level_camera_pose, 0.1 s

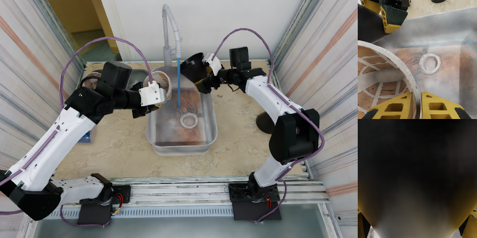R 93 613 550, -74 52 43, 51 1 86, 81. L -76 535 373, 65 65 39, 18 37 -91, 3. Camera 849, -1 87 49, 100 1 0
R523653388426552543551501586081 L481634343565565539518537409003

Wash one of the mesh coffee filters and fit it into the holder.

R510660386420549534534490594040 L480609341564566540518537409000
